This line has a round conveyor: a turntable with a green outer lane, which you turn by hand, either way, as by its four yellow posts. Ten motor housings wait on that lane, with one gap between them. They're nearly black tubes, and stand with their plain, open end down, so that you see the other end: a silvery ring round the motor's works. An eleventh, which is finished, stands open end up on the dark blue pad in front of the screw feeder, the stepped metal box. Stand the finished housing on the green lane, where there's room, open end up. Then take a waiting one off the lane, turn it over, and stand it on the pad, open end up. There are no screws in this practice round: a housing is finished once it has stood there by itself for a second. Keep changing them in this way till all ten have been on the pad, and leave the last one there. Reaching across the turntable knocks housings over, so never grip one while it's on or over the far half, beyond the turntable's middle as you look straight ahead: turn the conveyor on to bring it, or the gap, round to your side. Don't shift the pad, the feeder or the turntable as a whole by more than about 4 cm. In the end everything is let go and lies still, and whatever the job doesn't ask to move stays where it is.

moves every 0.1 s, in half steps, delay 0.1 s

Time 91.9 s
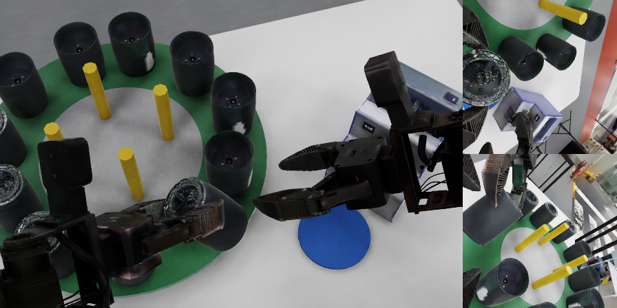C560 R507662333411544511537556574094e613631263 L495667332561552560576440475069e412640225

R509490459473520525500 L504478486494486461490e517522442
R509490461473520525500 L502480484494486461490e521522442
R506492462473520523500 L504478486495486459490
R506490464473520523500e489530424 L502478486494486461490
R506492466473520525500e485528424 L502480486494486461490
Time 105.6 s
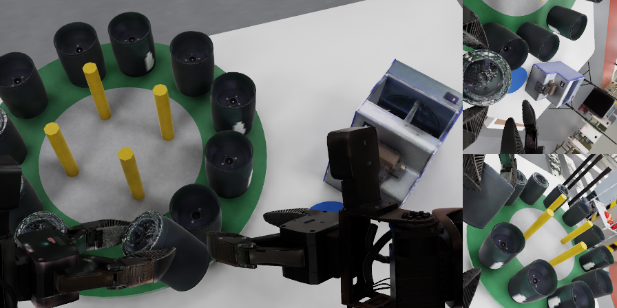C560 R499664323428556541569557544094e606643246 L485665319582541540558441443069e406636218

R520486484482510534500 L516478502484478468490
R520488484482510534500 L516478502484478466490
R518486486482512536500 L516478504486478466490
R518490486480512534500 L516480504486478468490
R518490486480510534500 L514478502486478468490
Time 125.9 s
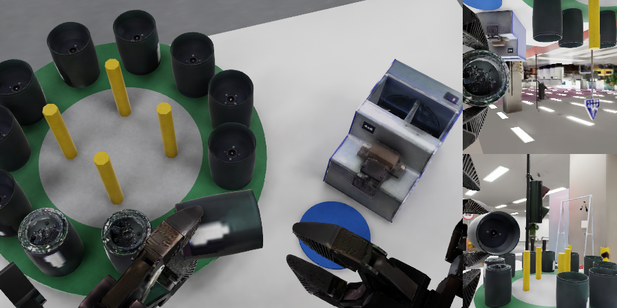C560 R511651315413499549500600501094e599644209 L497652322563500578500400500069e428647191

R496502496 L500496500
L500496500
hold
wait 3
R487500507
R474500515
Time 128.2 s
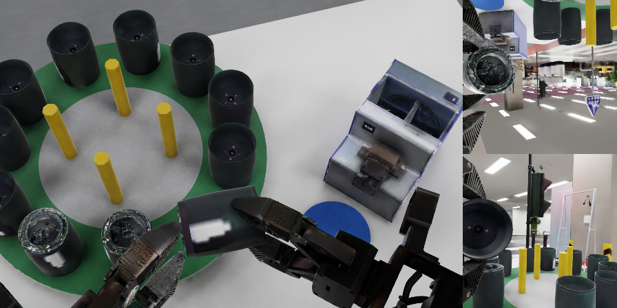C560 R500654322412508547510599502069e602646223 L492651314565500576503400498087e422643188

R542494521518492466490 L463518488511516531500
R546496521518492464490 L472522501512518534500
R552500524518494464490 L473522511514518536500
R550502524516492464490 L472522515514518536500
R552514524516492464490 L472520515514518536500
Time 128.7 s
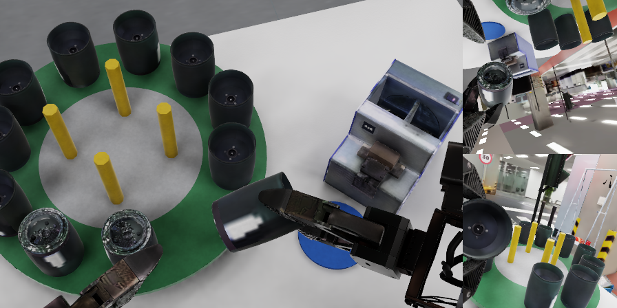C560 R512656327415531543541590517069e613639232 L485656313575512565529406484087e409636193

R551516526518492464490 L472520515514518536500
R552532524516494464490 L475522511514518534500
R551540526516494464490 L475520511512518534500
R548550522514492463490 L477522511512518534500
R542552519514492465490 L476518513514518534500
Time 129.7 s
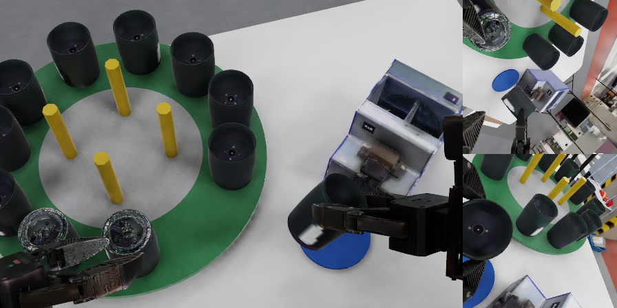C560 R534678337440565547580543542069e623629244 L475665317577543547563439452087e396626211

R514542504514490463490 L477516511514520534500
R511536505516490464490 L479516510514520534500
R504530504516492466490 L479516510512518534500
R500528502514492465490 L479514510512520534500
R494520499511492473490 L479514510514520534500
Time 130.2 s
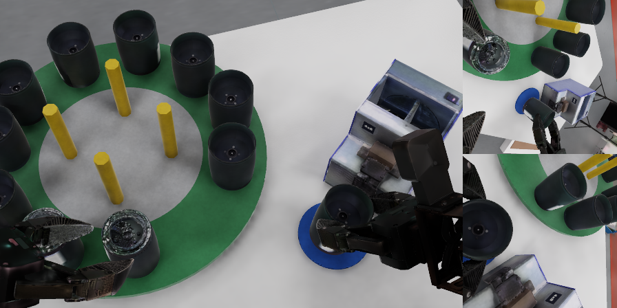C560 R539689338461576552586509551069e622629249 L470669319569560539567466434087e393621219

R494514501508494483490 L479512510514518532500
R496506502505496493490 L487508505508512521500
R496504502 L489506505506508517500
R496502502 L485508506508510519500
R498504500 L485510504508512521500
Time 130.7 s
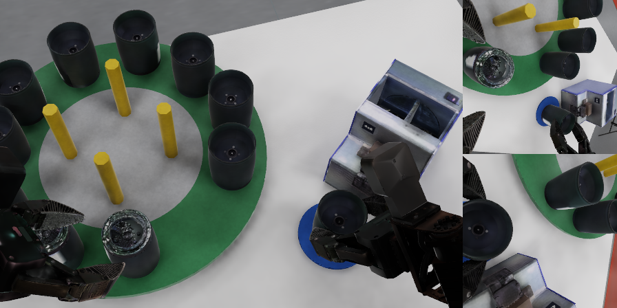C560 R538692338466577554584500554069e620631251 L466672320561570537563486424087e392618224

L489508505506508515500
R500502502500500500505 L489506505506508515500
L485508506508510521500
L489504505506508515500
R498500500502500500518 L498502502504504504500
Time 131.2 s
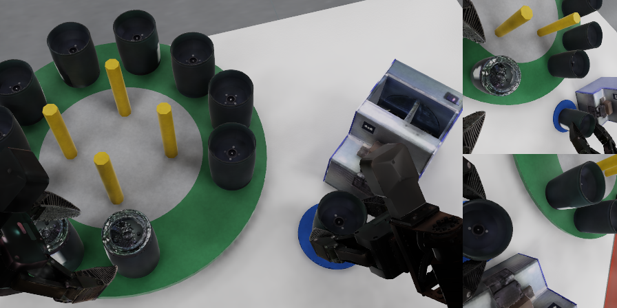C560 R538692338466577554584500554069e620631251 L464673321553576537558499418087e391616227

R498500500502500500518 L494504501
R498500498500500500515 L494504501
R500502498500500500507 L494504501
L496504502
L496502502
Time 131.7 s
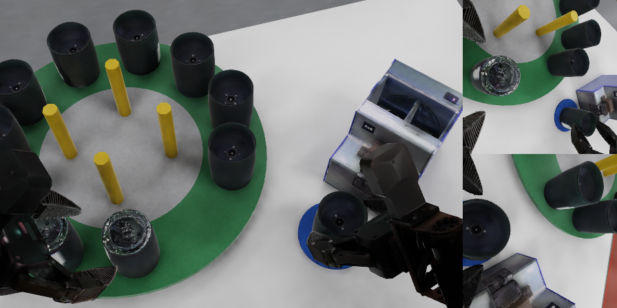C560 R538692339466576555585500553087e620631251 L464673322553576537557500418087e391615227

hold
hold
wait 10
R500500500500500500460 L509512505500504502500
R500500500500500500460 L517524512500506502500
R500498500500500500465 L532540518498508500500
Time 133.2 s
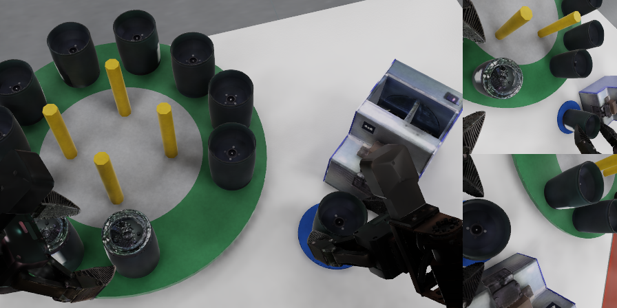C560 R538692339466576555585500553069e620631251 L464676323553577536556501417087e392617229

R500498500500500500478 L538552522498506500500
R500498500500500500478 L531538514
R498482500500498500478 L523528509
R498466500 L519524514
R491444505502486500490 L517518508
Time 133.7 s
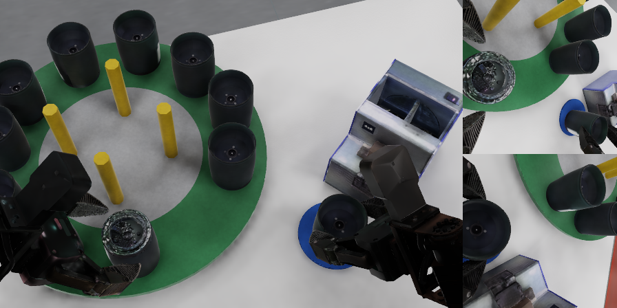C560 R538690337465577553584501554069e620629253 L471685327554577534554500416087e396621234

R483434506502474500490 L508506503
R465448508502464500490
R447468508504460500490
R435486503502470500490
R431494504502480500490
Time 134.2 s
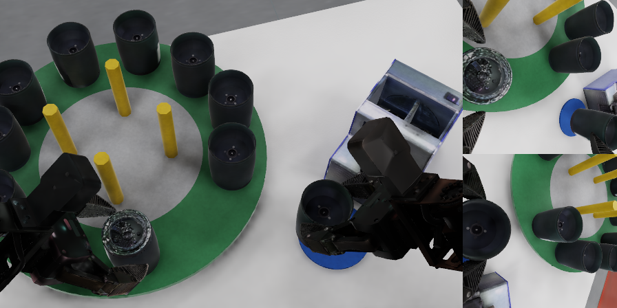C560 R528681337452577542565500576069e620625262 L471686327554577534554500416087e398623235

R435494503500484500490
R437494503500492500490
R431494508
R421496503
R443496502
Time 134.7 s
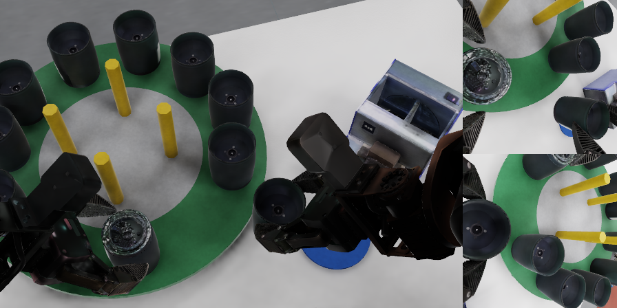C560 R511681337449577538560500580069e608630271 L471686327554577534554500416087e398623235

R443494504
R437496507
R420494499e442510532
R423500501e446504532
R427504506
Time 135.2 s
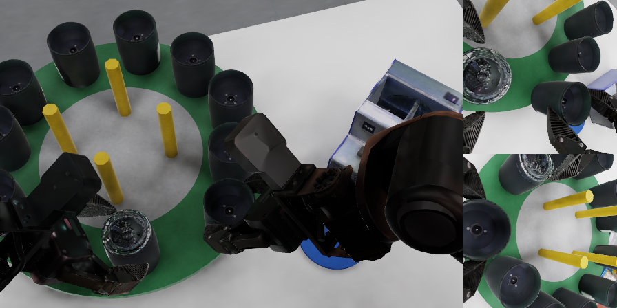C560 R495681337449577538560500580069e595635276 L472686327554577534554500416087e398623235

R441512503
R456518501
R479520504
R488512503e501492508
R498504504502500500508e507490509 L500500500500502500460
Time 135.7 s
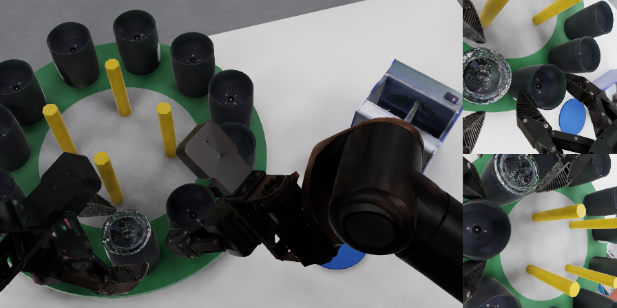C560 R485685336448577538560501580069e587637279 L472686327554577534554500416087e398623235

R502500504 L500500500500502500460
R500498504500500500514 L500502498500500500465
R502496504500500500514 L500502498500500500478
R513480495500500500512 L501488494500500500478
R522468484500500500505 L503476488500500500478
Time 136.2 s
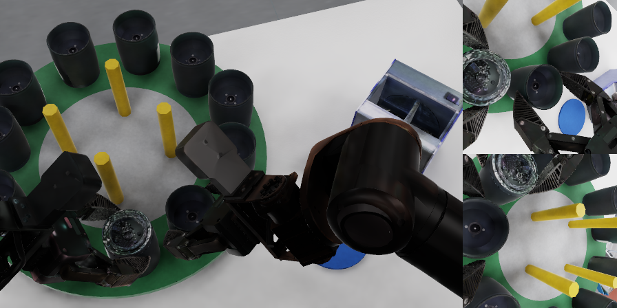C560 R486684336448577538559501580082e590635279 L472686327554577534553500415069e397622234

R533452478500502504500 L510452481499496494490
R540444468495504507500e550488488 L515436476497494488490
R537452474490508515500e558486483 L519438476495488477490
R530466483490508519500 L523448476489482471490
R525480479485510524500 L522466480486478468490
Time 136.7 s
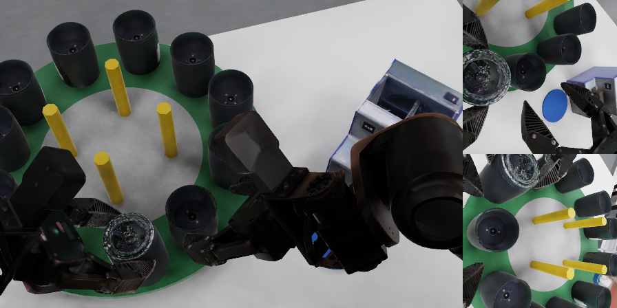C560 R494672330443573536562511578083e599634275 L476674320562571534559486421069e396623230

R519484478481512528500 L521474490488478468490e518536466
R520486482478514530507 L520480498488480466490
R518486484478516532507 L518480502488478466490
R520486482478516532511 L515480506488478466490
R518488480478514532508 L518478504486480466490
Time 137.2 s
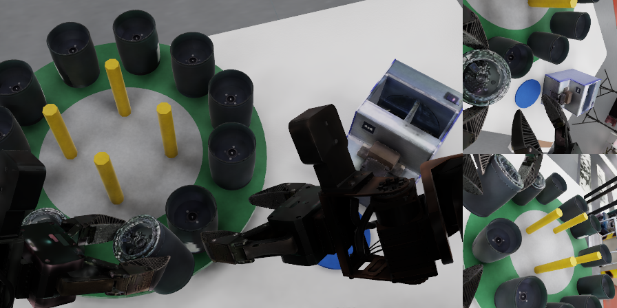C560 R497667326427561532563542565089e610634262 L482668319574555539564459435069e401631222

R520486482478514532505 L517482506486478466490
R520488482478514532500 L517480506486478466490
R520488484478514532500 L518482504486478466490
R518488484478514532500 L515480506488478468490
R518488486478516530500 L516480504486478466490
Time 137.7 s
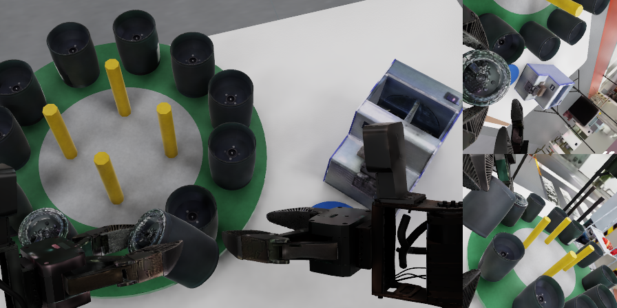C560 R501662322415543532553570548094e616635247 L487663320579538547559433454069e408638215

R518488484478516530500 L516480504486480466490
R516486484478514532500 L514482504486480466490
R518488486478514534500 L513480506488478466490
R519488490478514532500 L514482504486478466490
R519492488476514532500 L516480502486480466490
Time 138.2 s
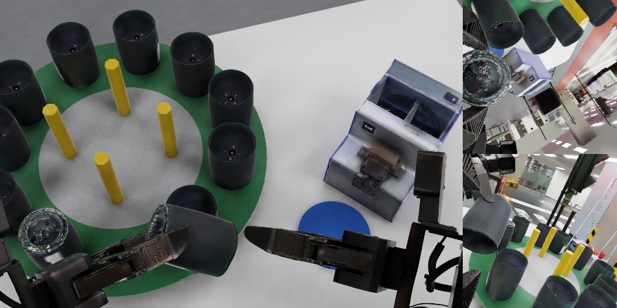C560 R505657318410524536535590527094e617636232 L491659321579521558542413474069e418645206

R519490490478516532500 L516480504488480466490
R519492490476516532500 L514480504486478466490
R517490490478514530500 L514480502486478466490
R517490490481512528500 L514480502488480466490
R517492490483510524500 L514480502486480466490
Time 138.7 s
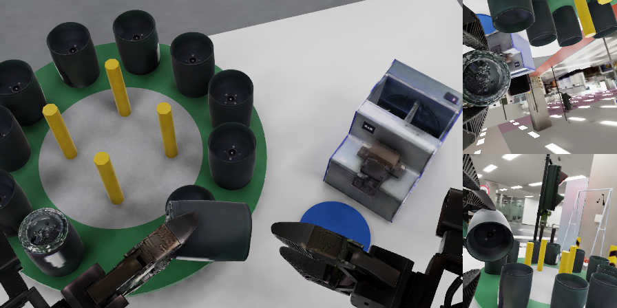C560 R508652316410506544510599507094e614637221 L495654322571507570518402491069e431650196

R517494492486510519500 L514482502486480466490
R513496495493506511500 L512486499491486475490
R509496495495504507500 L508492497494492485490
R504496498 L502492500499496494490e493496491
L502492500e484496496
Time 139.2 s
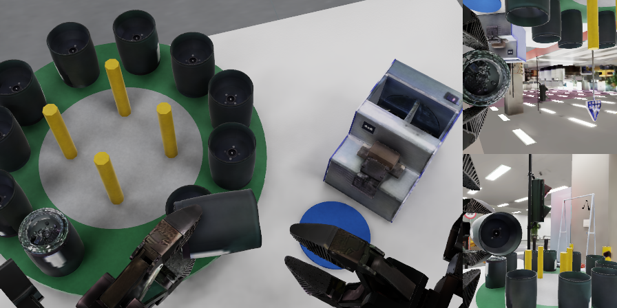C560 R511651315412500548500600500094e613637215 L497652322563501578501400501069e440651190

L502494498
L502490500
L502490500
L500494500
hold
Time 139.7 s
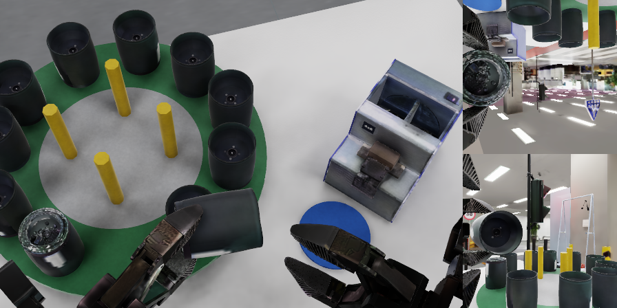C560 R511651315412500548500600500094e613637215 L497652322563501578501400500069e439651190

hold
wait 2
R487502509
R474502517
R454502529
R442502536
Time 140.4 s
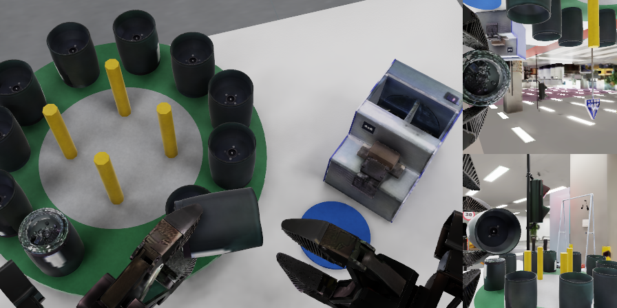C560 R506651318413500549500600499094e610640217 L497652322563500578501400500069e438651190

R459500524 Le478494499
R474498515502498500477 Le476494501
R476504515500500498477
R481500512500500498460
R490500503500500500465
